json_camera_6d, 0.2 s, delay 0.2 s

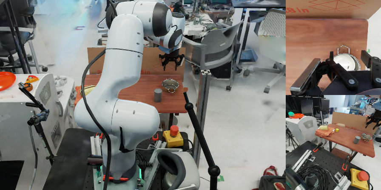R 156 -150 1441, -2 66 75, 100 -2 4, 61. Camera 845, 0 -80 -60
{"arm": {"position": [0.156, -0.150, 1.441], "rotation": [-0.041, -0.751, 0.659, 0.999, -0.019, 0.040], "gripper": 0.061}}

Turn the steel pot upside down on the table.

{"arm": {"position": [0.156, -0.119, 1.467], "rotation": [-0.042, -0.751, 0.659, 0.999, -0.022, 0.039], "gripper": 0.062}}
